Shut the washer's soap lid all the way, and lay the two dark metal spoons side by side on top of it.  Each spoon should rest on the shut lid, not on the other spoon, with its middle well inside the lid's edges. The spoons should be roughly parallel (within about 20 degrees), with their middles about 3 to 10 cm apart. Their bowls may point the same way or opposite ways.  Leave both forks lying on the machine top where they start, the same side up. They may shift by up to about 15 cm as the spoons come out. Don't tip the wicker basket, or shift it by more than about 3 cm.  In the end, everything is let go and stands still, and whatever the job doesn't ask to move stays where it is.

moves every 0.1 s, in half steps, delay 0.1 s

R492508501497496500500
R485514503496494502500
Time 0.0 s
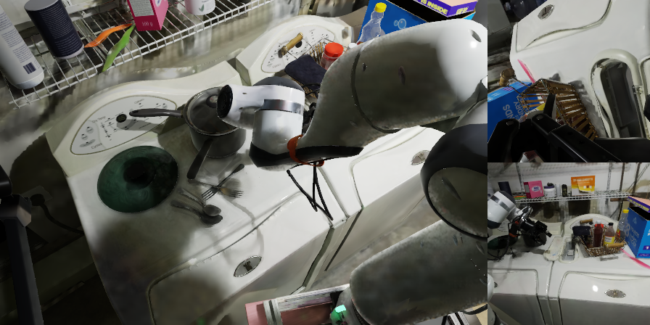C554 R551666398571562532435576495084e566558298

R461536507488484506490
R443554511481476508490
R419576515473466509482
R402590517467462510490
R405592519468462508485
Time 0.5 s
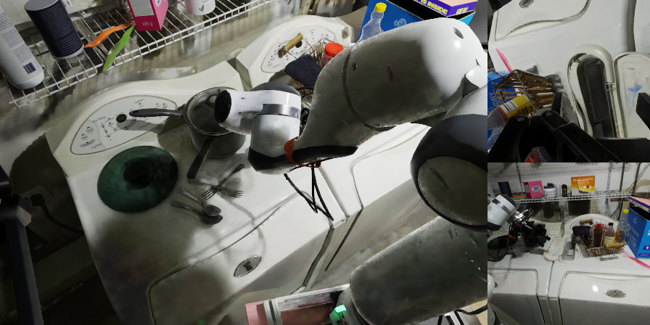C554 R543674399564568535433572481068e564558302

R411588522471466508493
R440580521478476505493
R463574521485484503500
R481560521492490501500
R493548522496494499500
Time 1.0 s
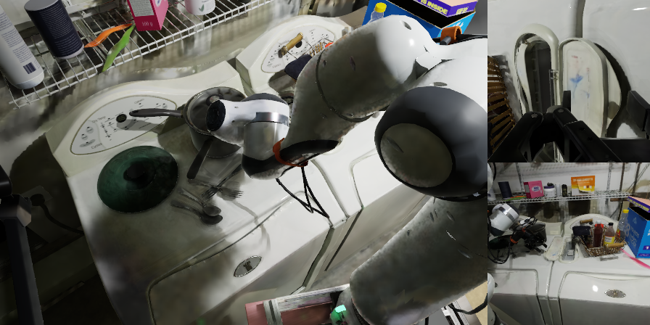C554 R531689400556576534435565461056e559561312

R498530522
R499516520
R498506519
R496500518
R498500516
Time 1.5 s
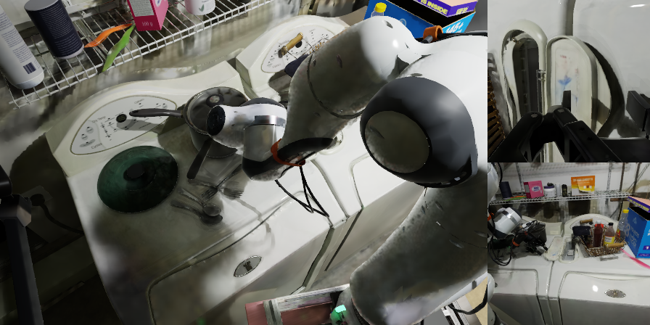C554 R531694401556576533436565458056e557563317

R498500512
R499502507
R500502503
hold
hold
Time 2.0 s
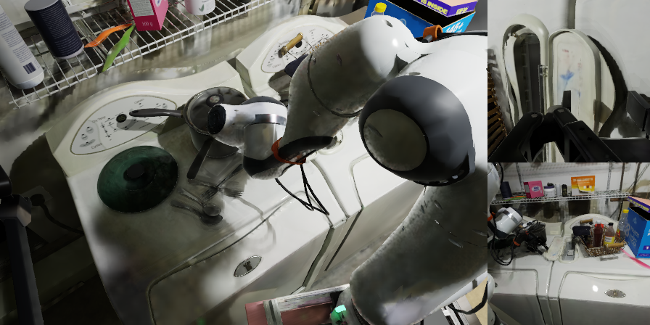C554 R531694402555576534436565458056e557563318

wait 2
R506504505
R515506510
R522504515
R526502516
R523484513
R521466509499498502500
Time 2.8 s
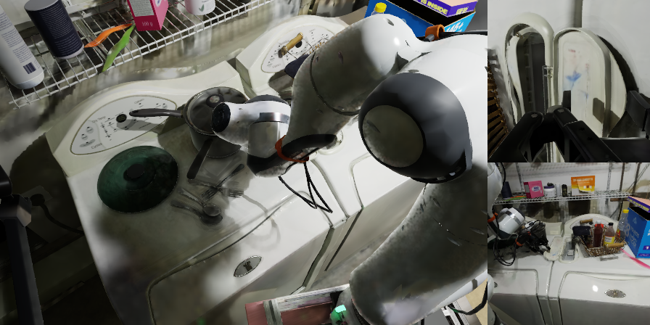C554 R534695405555576534436565459056e558563318

R526444513494496508500
R536424516490496513500
R555412524484498520500
R571408526480498528500
R583422530474498536500
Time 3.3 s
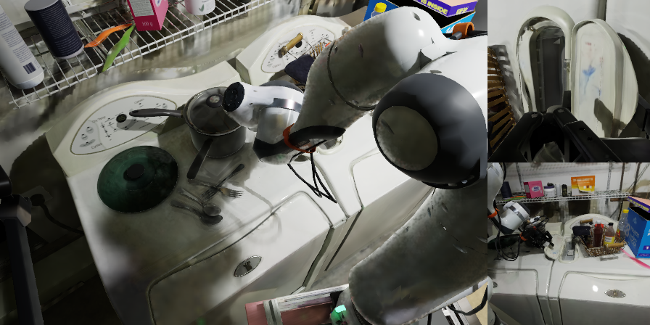C554 R538687410549581531431558457056e562561314

R589438530471498543500
R590460531471496543500
R588478534474496543500
R575504534478496534500
R562524534483494525500
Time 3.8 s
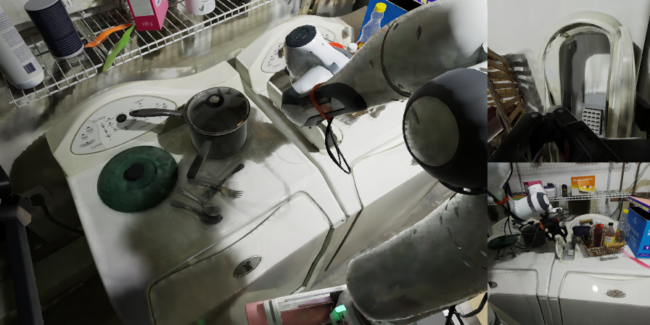C554 R556678419527595516419532450056e570559309

R545544530488494516506
R532558530491496511506
R521558525494496508507
R515552522495496506500
R510536516496496505500
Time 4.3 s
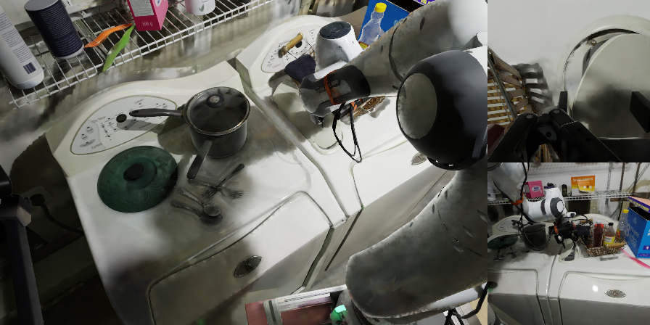C554 R567687425520597512418523448064e571561317

R504522511
R493494505496498505500
R486470499495498506500
R475436490493498509500
R466410475490498513500
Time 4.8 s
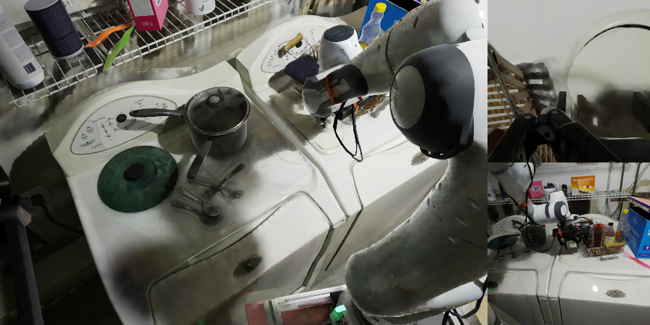C554 R569688428519597512418522448064e571562319

R465406467488498511500
R464414461488496511500
R471442462491496508500
R478468467491496505500
R481486469491496505500
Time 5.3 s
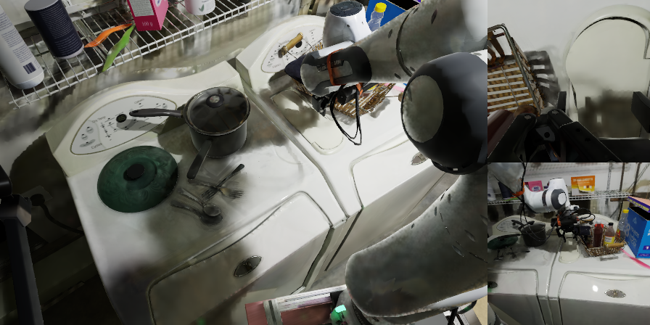C554 R566675427514598511417518448064e572560313

R482494471491496505500
R481494472492496504500
R483494474492498504500
R485492478493498502500
R490492484
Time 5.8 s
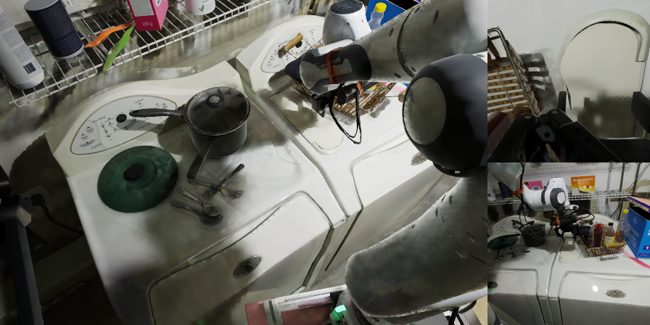C554 R564675425513599508417516447064e572560313

R495492491
R500496497
hold
hold
R503504500
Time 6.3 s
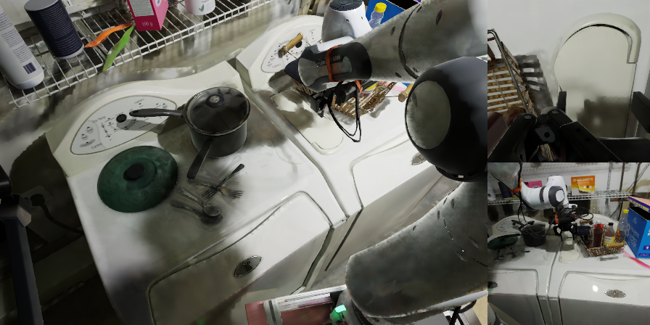C554 R563674423513599507417514446064e572559311

R503504500
R503504500
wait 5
R491502495
R482504488502498501500
R452508467500496503500
R425510450502492504500
R392510427503490505500
R372510411505490507500
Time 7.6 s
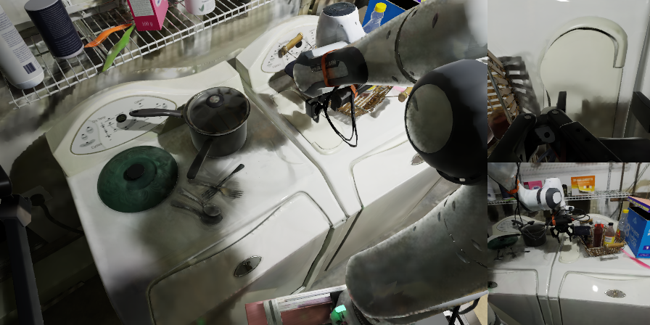C554 R558676419512599505419513443064e571559310

R363510399507490508493
R362510393507490511493
R367510392507488511491
R371510392507488511500
R371510392507488511494
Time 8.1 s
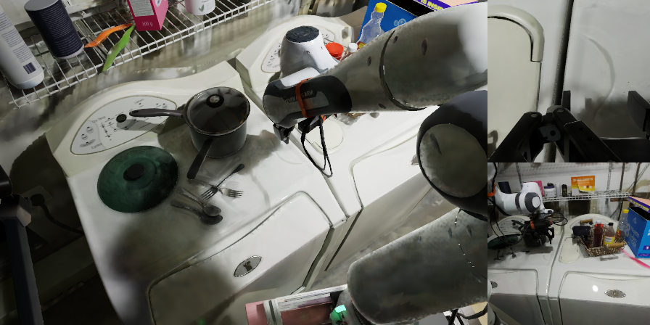C554 R532679401507600506424509435055e570558301

R370510394508488512500
R370510394508488512495
R371510392508488512500
R374508392507488513500
R374508392507488513500
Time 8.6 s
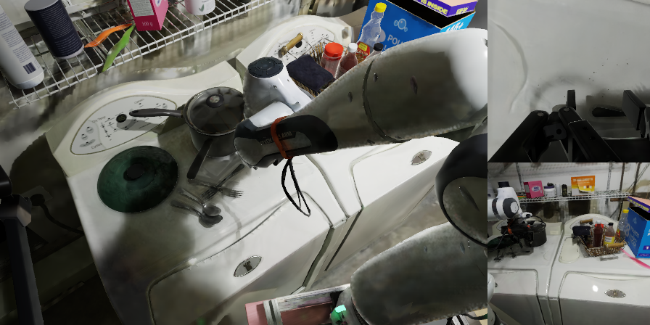C554 R508683381501600508431506428048e569557294

R374506392508486516500
R374506392506486518500
R385504401505488517500
R396504410503490515500
R420504434503494512500
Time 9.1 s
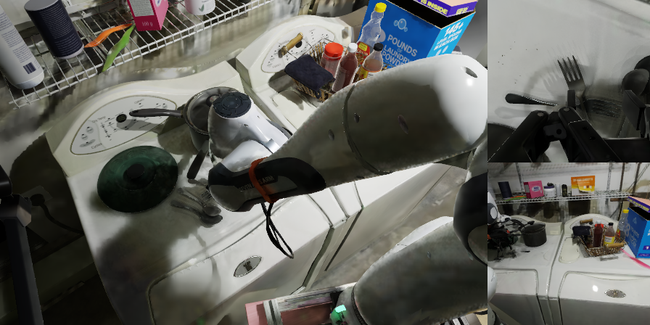C554 R485685360492599509439503421048e567557291

R439504454503496510500
R460504476502500507500
R473504489
R481504495
R482504496
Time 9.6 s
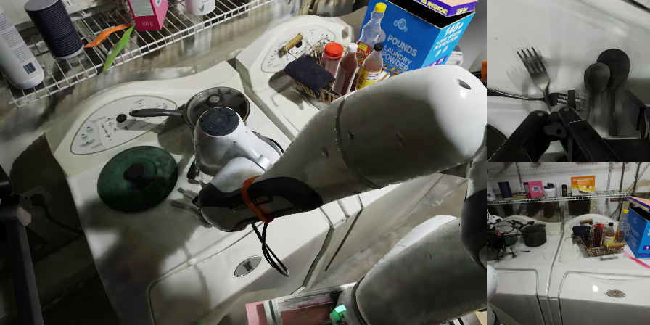C554 R478685353489599510442502419048e566557290

R482502496
R485502496
R490502497
R493500499
hold
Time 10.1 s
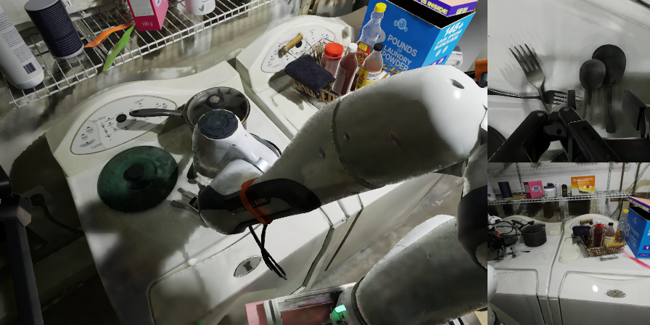C554 R476685352487599511441501419048e566557291

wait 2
R499508502
R498520503
R498542503
R498562506
R499568507
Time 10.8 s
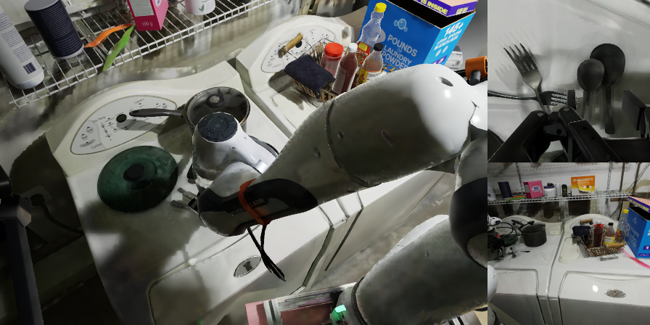C554 R475688352486598511441500420048e564558293

R502566507
R504552508
R505540509
R505524509
R505514509
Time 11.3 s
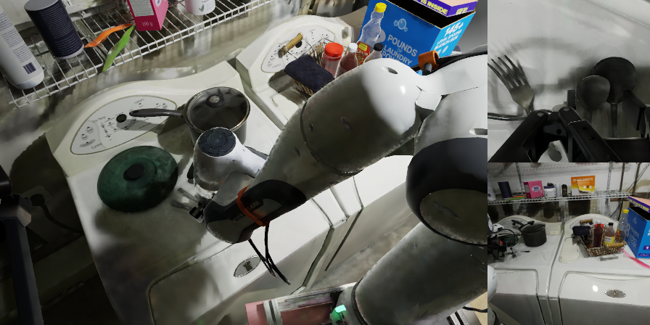C554 R474698352486599510441500419048e558559301

R505506509
R505502509
R505500509
R505500509
R505500507
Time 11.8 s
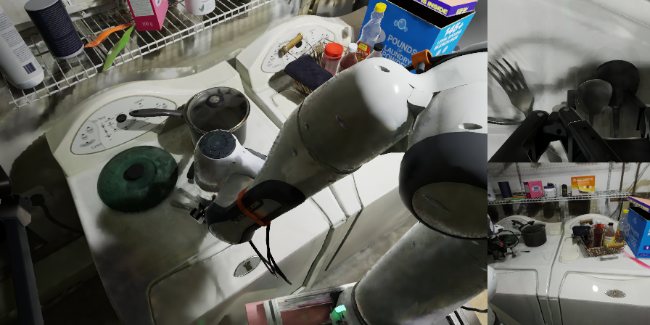C554 R474699352486599510441500419048e557560302

R503500505
hold
hold
hold
hold
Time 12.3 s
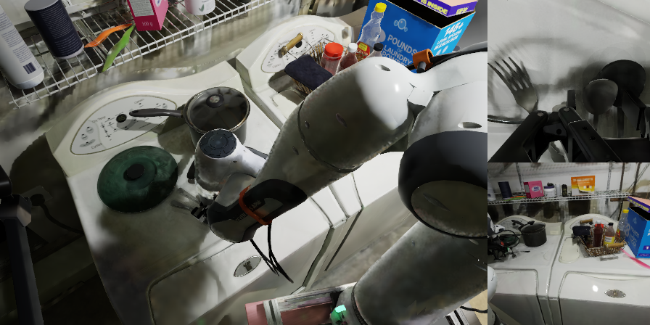C554 R475699353487599511441501419048e557560302

R500500500500500500460
R500500500500500500460
R500500500500500500460
R500500500500500500464
R500500500500500500466
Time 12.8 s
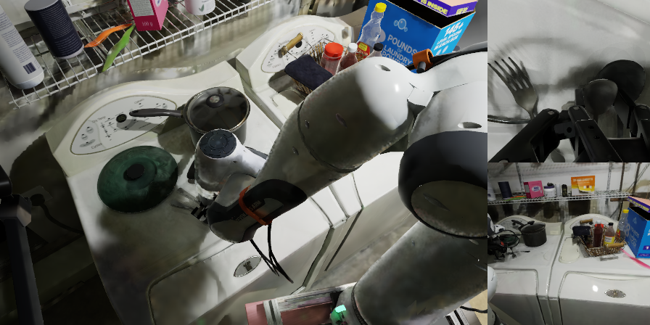C554 R475699353487599511441501419033e557560302

R500500500500500500467
R500490500500500500467
R500478500
R509464505
R519450508
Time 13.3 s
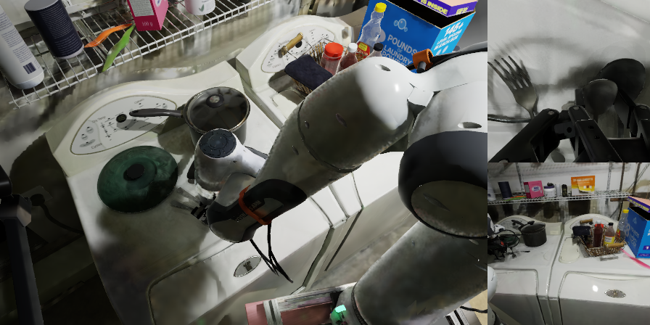C554 R474699353486598511441501419033e558559302

R554442522498502496490
R584436536499504494490
R618438550499506492490
R643444555499506492490
R657454556498506493490
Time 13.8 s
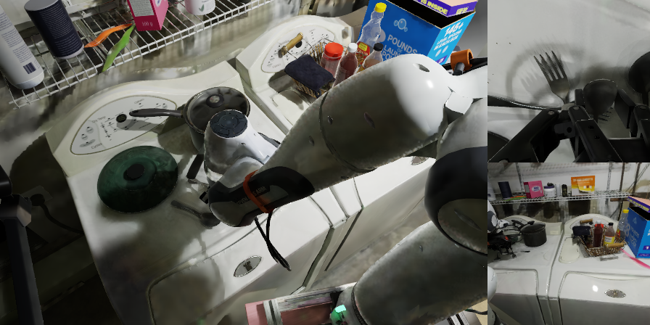C554 R485691363489599512437502422033e564558296

R663462555497506495490
R657472553495508496490
R651478551494508498490
R642482556493510499490
R635486561493512502490
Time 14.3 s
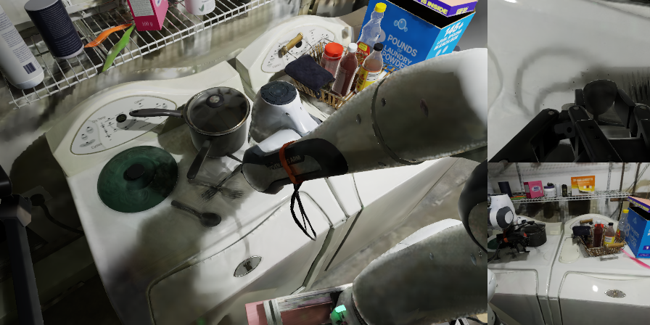C554 R511687377493599512432504427033e572557290

R634488573495514503490
R633490583495516503490
R632490594496516505490
R628494606496516505490
R624500611498516503490
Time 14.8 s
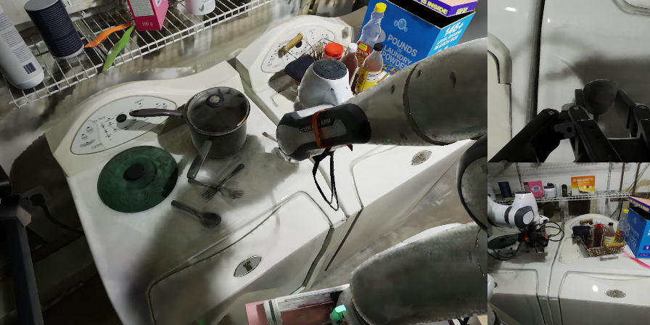C554 R536685393492599513423503436033e575557293

R620508613498516506490
R600516602498514506490
R582522590498512506490
R550532565498506503490
R526538544
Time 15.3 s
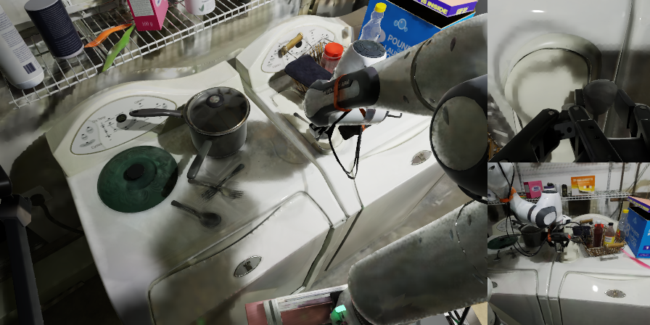C554 R558686411493599515416502446033e575558304

R507538526
R498536516
R497530510
R495524509
R494516508
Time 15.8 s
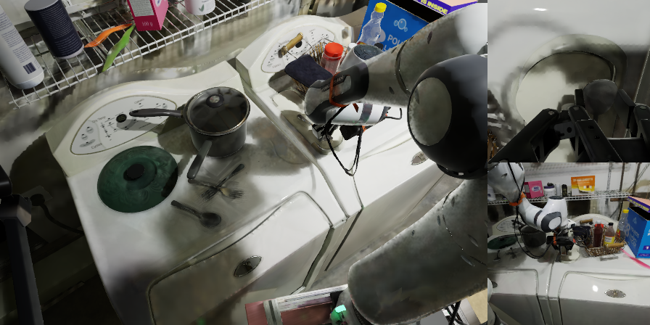C554 R561693414493599514415502447033e573560312

R492512507
R492508507
R491508505
R491504505
R491502505
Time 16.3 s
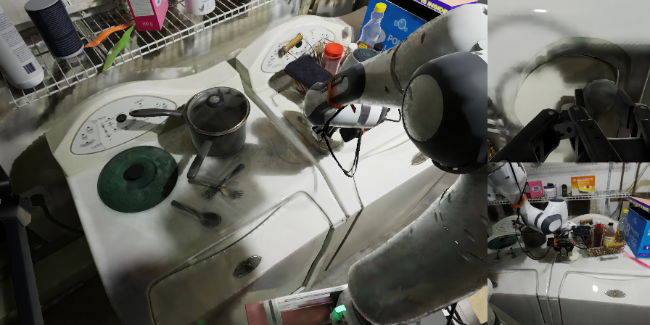C554 R562695414493599514415502447033e572560314

R491502505
R491500505
R491500505
R491500505
R495500503
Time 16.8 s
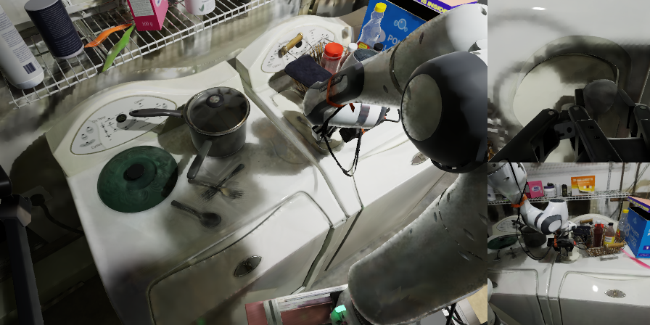C554 R561695415492599514416501446033e572560314

hold
hold
hold
hold
hold
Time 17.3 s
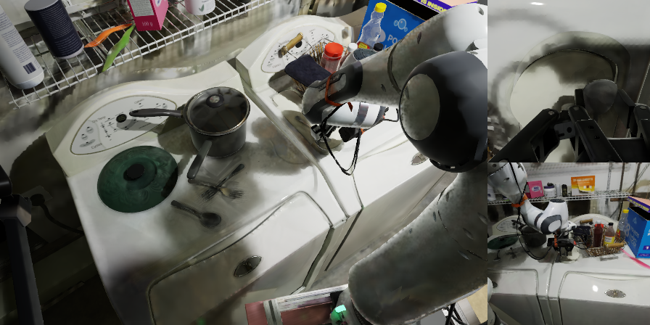C554 R560695415492599514416501445033e571560314

hold
hold
hold
R498500499500500500514
R498500499500500500513
R498498499500500500513
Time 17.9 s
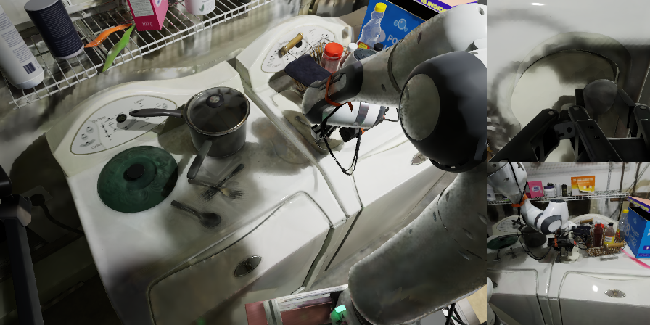C554 R560695415492599514416501445036e571560314

R500498500500500500508
R501486498
R502474497
R498460493
R493450487
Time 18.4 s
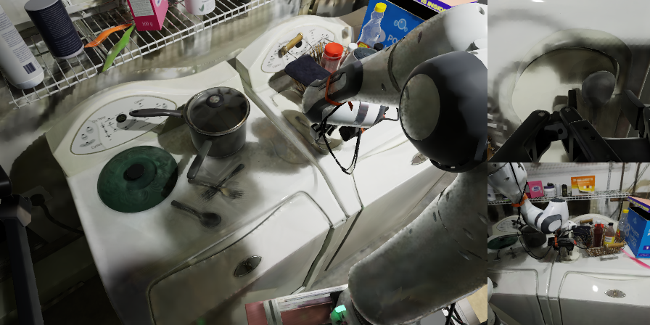C554 R560694416491599515416501445046e572560314

R466452468496500492500
R439456452494498485500
R400468426492496481494
R377480405493494479494
R369490386498492480491
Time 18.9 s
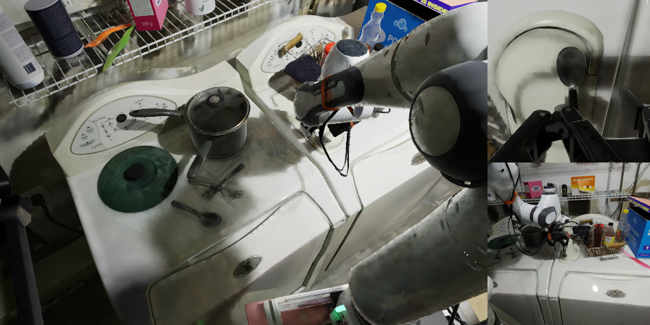C554 R547688412498599514419506442040e571559308

R373494377502488481500
R380494371506486487492
R385492371507484491500
R389492373509482495493
R389490376510480497500
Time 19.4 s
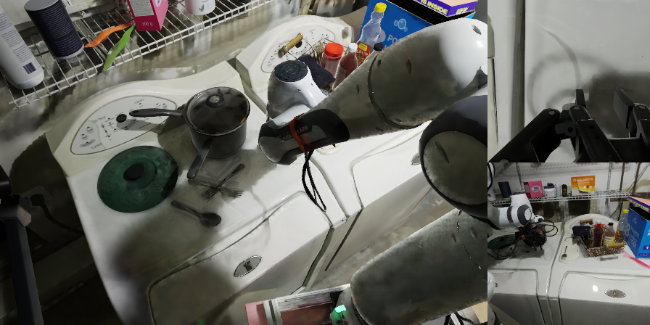C554 R521689393502599515426512434032e569558301

R391492380510478500493
R390492385510476503500
R389494386510474503500
R386494389511474506500
R388496391511474506500
